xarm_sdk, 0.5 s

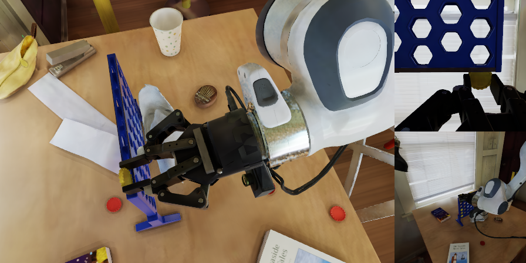R 714 -49 261, 86 -47 -20, 48 88 0, 30. Camera 714 81 587, -30 -32 -90, -73 68 -1
arm.set_servo_cartesian([713.9, -48.5, 261.2, -179.6, 78.5, 152.0])
arm.set_gripper_position(292)

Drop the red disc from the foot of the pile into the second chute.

arm.set_servo_cartesian([700.8, -42.0, 265.2, -180.0, 78.4, 151.7])
arm.set_gripper_position(448)
